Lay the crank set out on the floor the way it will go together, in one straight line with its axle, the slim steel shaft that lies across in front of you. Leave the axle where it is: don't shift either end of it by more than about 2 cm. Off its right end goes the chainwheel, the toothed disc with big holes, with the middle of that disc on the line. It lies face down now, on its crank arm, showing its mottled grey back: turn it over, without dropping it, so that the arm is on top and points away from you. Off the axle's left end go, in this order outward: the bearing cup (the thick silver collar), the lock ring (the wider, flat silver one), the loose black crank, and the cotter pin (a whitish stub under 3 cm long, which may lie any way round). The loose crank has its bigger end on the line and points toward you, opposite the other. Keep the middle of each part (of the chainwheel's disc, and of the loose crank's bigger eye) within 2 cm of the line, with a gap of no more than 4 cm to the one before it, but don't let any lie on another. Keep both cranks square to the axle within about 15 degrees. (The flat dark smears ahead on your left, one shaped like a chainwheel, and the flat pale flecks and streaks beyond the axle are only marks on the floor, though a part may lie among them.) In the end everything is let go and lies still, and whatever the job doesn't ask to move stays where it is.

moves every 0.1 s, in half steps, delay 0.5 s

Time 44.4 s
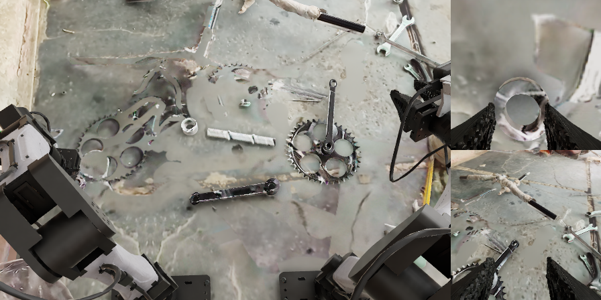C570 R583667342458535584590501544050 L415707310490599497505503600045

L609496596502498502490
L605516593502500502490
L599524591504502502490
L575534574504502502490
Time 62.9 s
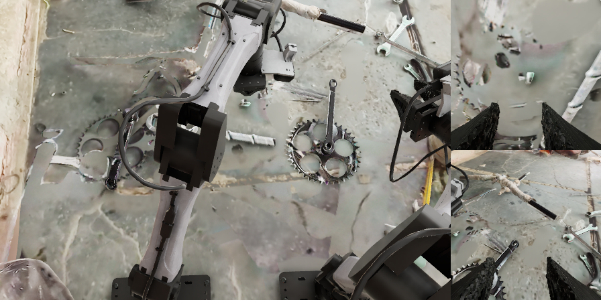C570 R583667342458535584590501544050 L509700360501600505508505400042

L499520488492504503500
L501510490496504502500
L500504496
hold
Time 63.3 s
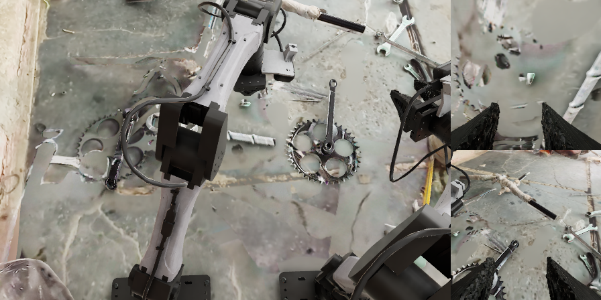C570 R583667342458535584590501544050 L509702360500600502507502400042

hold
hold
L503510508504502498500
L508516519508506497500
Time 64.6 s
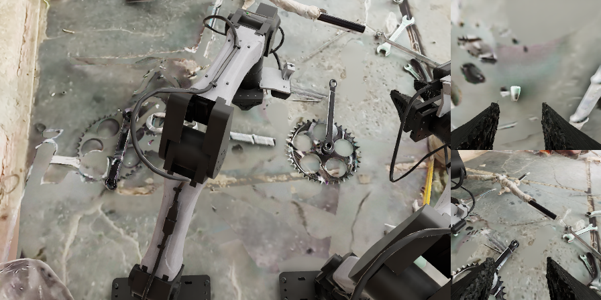C570 R583667342458535584590501544050 L508714356497600496500496400042

L505510515
L505510513
L505506515
L505508513
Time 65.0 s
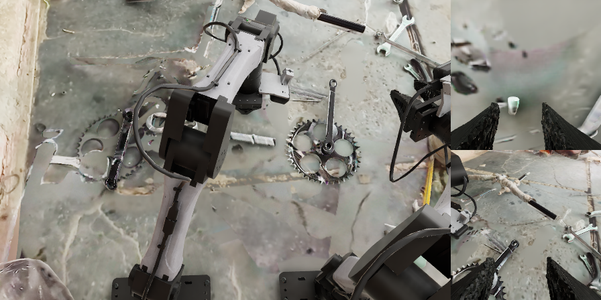C570 R583667342458535584590501544050 L509717356498600496500496400042

L503506510
L501506508
L502504504
hold
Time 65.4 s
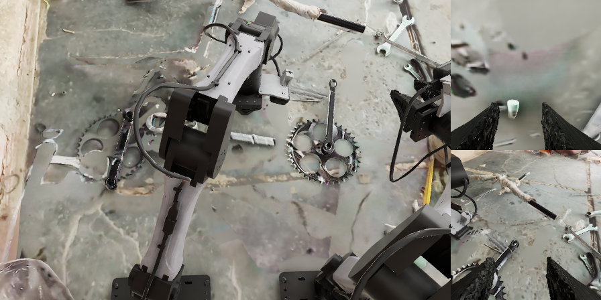C570 R583667342458535584590501544050 L509717357498600497500497400042

hold
hold
L500500500500500500460
L500500500500500500460
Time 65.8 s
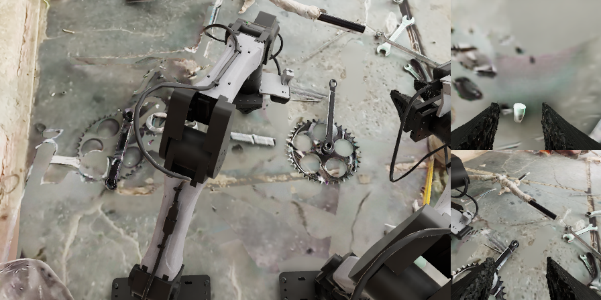C570 R583667342458535584590501544050 L509718358499600499500499400042

L498500498500500500482
L498500498498500500494
L498500498498500500494
L498500498498500500494
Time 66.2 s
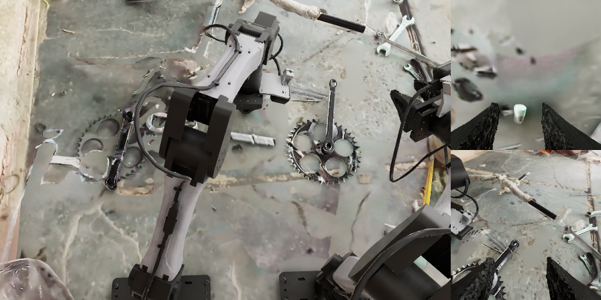C570 R583667342458535584590501544050 L509718358499600499500499400019

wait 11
L494488481494500503494
L487476468485500506494
L488446481491504505494
L492416503502506500494
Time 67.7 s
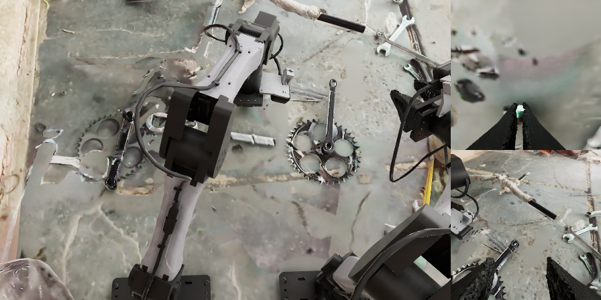C570 R583667342458535584590501544050 L509718358499600499499499400007

L458398516512506497494
L420392516514504497494
L367404504512500499494
L333404499514496499494
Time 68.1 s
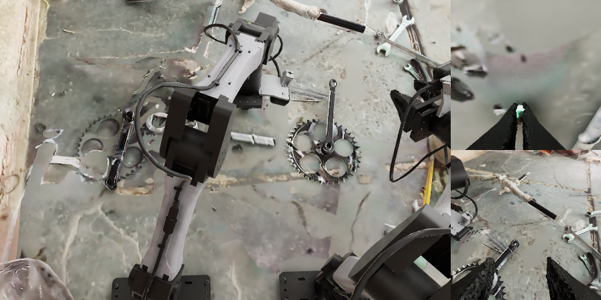C570 R583667342458535584590501544050 L509717355497600494499494400007

L324418492514498499494
L330434492514502499494
L340454495516504502494
L341466499516504502494
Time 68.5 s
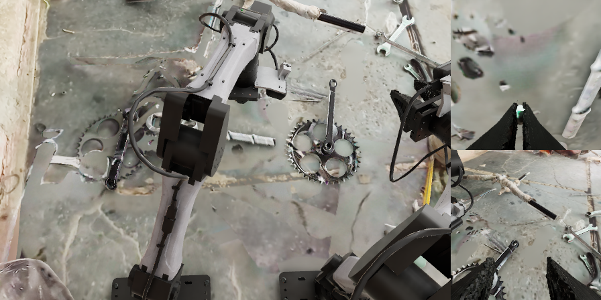C570 R583667342458535584590501544050 L501709357498600494497494400007

L339472503520504502494
L336474509522502504494
L342484510523500506494
L350492514525498509494
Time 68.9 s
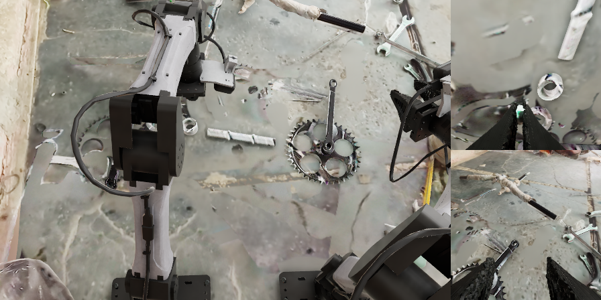C570 R583667342458535584590501544050 L472703353500600492502492400007

L376512515521498508494
L396530513517498510494
L435548507511500507494
L462562500504500504494
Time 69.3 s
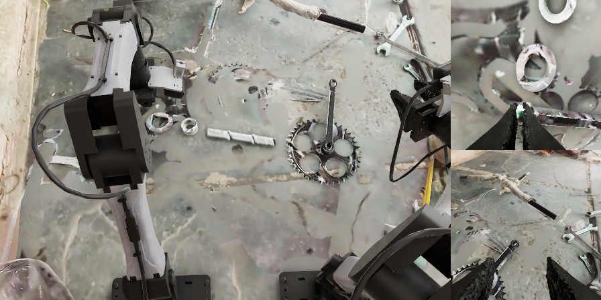C570 R583667342458535584590501544050 L446706351502600492506492400007

L480550500
L485532505505500507494
L483510508507500507494
L483500510507500507494
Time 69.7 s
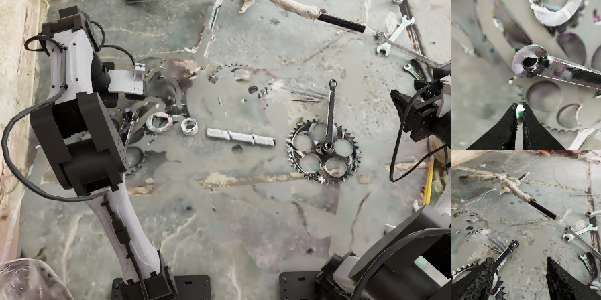C570 R583667342458535584590501544050 L429709351501600498509498400007

L483496510507500507494
L483496510507498507494
L483496510507498507494
L483496510507498507494
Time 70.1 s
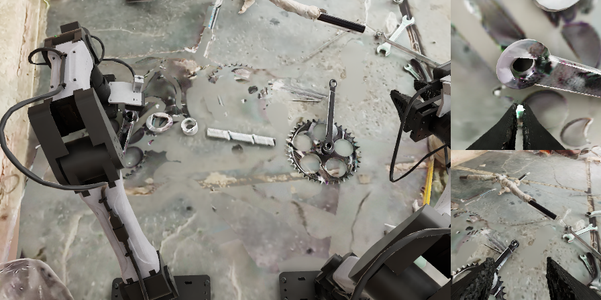C570 R583667342458535584590501544050 L429717349503600495508495400007

L485496506505498507494
L488496503504498504494
L490496499
L492494497
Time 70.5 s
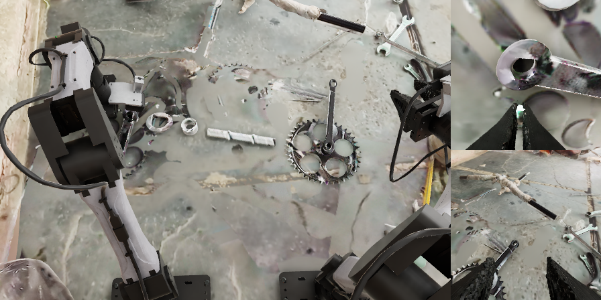C570 R583667342458535584590501544050 L429717350502600497508496400007

L494494497
L498492500
L498490502
L500490502
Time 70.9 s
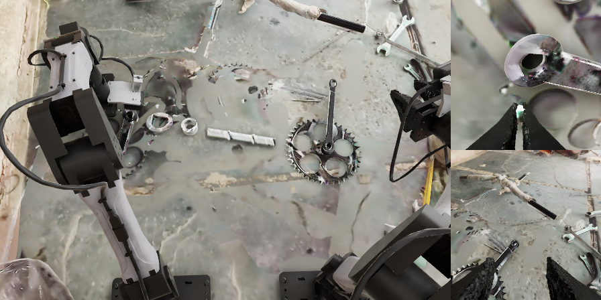C570 R583667342458535584590501544050 L428717351501600498509498400007

L500492502
L500492502
L500492502
L500492502
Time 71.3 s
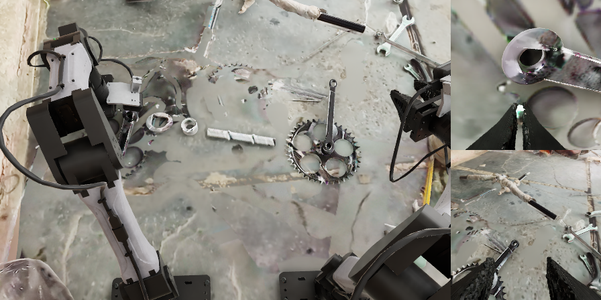C570 R583667342458535584590501544050 L427718350500600498509498400007

L500494502
L500496502
L500496502
hold
L500496502502500502524
L500496502502500502524
L500496502502500502517
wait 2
L502504500
L507494489494500497500
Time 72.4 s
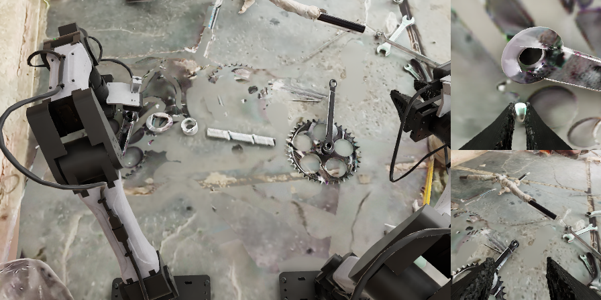C570 R583667342458535584590501544050 L427717350500600498509498400029

L512484477488500495500
L513458475490500495500
L512432477490500495500
L510398479498500498500
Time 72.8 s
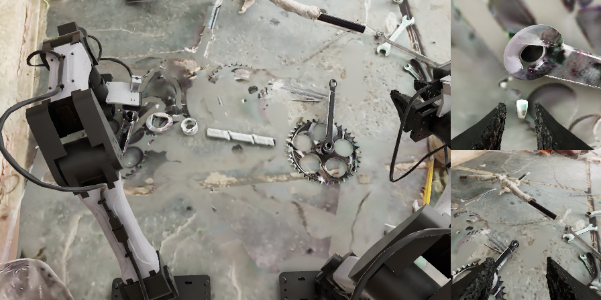C570 R583667342458535584590501544050 L426717350499600499509499400030

L513376475504500500500
L523386452
L529404439498500498500
L528442441494500497500
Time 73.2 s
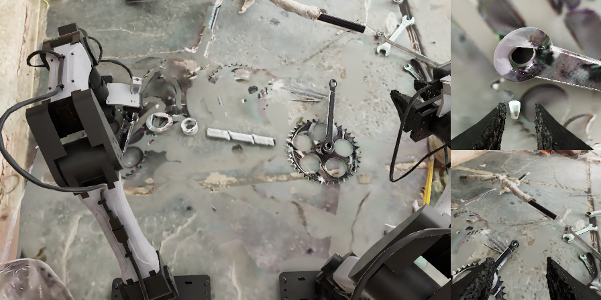C570 R583667342458535584590501544050 L427715348500600496509496401030

L526476442488500495500
L518500462486500495500
L513510473488500495500
L512508481490500495500
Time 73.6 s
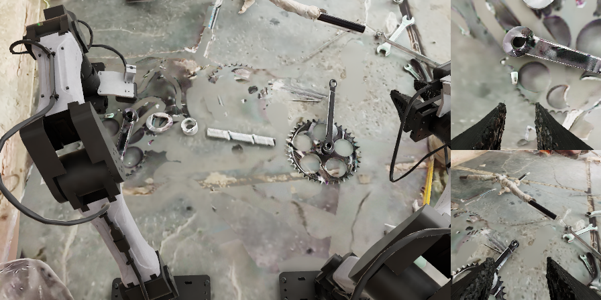C570 R583667342458535584590501544050 L428695346497600504509504400030

L510508483490500495500
L509504487492500495500
L509502487492500495500
L509502489492500495500
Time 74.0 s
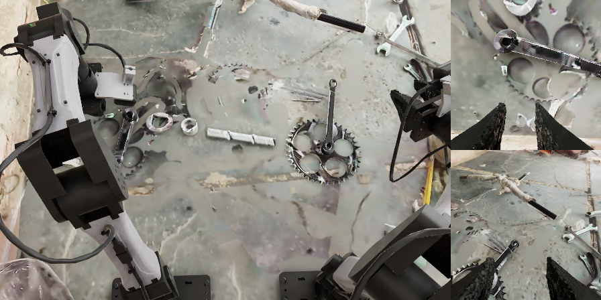C570 R583667342458535584590501544050 L430691341497600503509503400030

L507502493494500497500
L504502496
hold
L500502504
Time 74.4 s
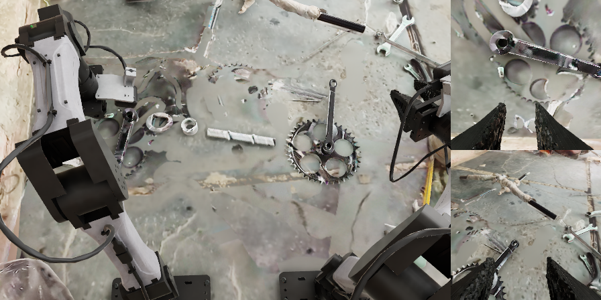C570 R583667342458535584590501544050 L430692340498600501509501400030

L499502506
L499502506
L499502506
L500504504
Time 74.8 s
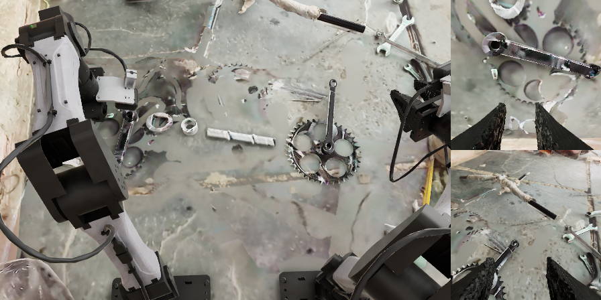C570 R583667342458535584590501544050 L431692338499600498509499400030

L500506502
L500508500
L500508500
L502506500
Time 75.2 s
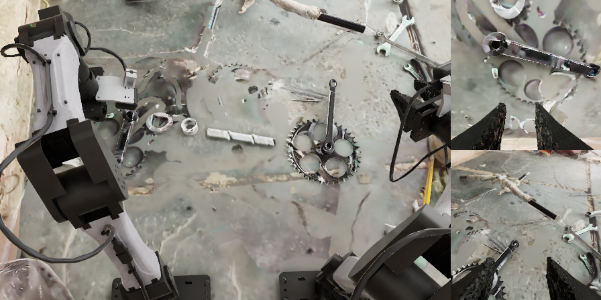C570 R583667342458535584590501544050 L431691339499600499509499400030

L500506500
L500506500
L500504500
hold
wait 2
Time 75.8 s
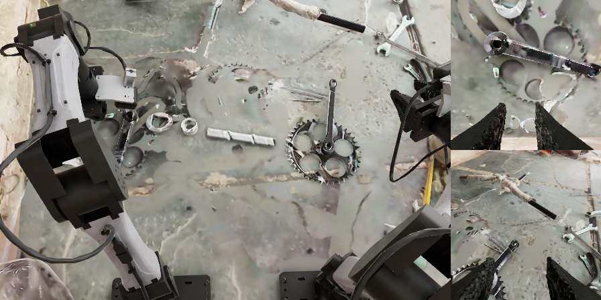C570 R583667342458535584590501544050 L431691339499600499509499400030

hold
hold
hold
hold
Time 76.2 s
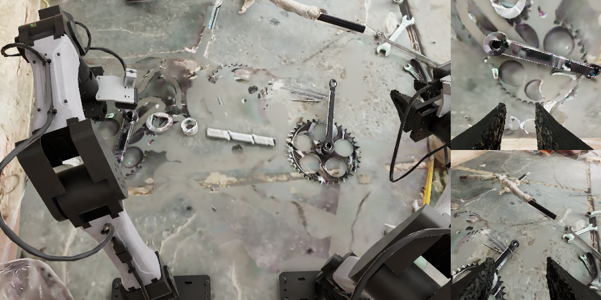C570 R583667342458535584590501544050 L431692339499600499509499400030

done
